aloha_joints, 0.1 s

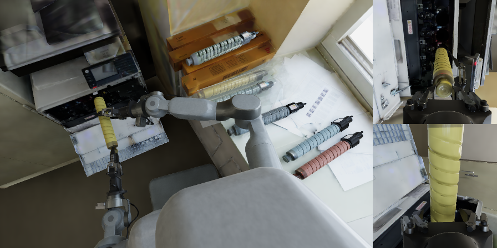R joints 9 76 -63 75 -30 11 -13, 551 298 12, 26 87 -43, -8 46 88, 76. L joints 112 -65 -37 -124 -110 -3 17, 370 267 17, 100 -9 0, 0 0 100, 33. Camera 113 3 839, 34 -9 -94, -26 -97 0
[1.949, -1.143, -0.652, -2.161, -1.913, -0.045, 0.295, 0.37, 0.162, 1.321, -1.099, 1.304, -0.518, 0.197, -0.226, 0.84]

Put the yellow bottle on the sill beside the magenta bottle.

[1.949, -1.143, -0.652, -2.161, -1.913, -0.045, 0.295, 0.00, 0.162, 1.321, -1.100, 1.305, -0.518, 0.196, -0.227, 0.83]
